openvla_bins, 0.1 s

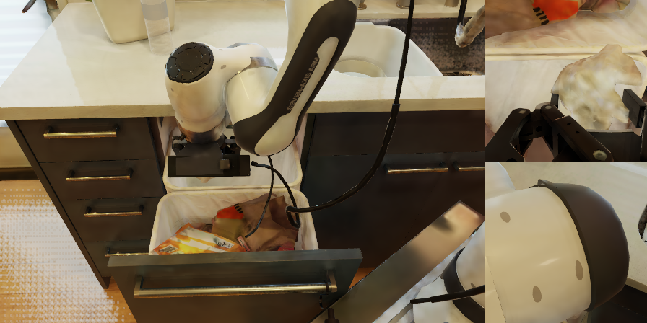R -73 -1 810, 1 40 91, -100 1 0, 69. Camera 479, 0 -72 -70

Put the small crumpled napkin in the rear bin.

131 121 143 139 128 128 81
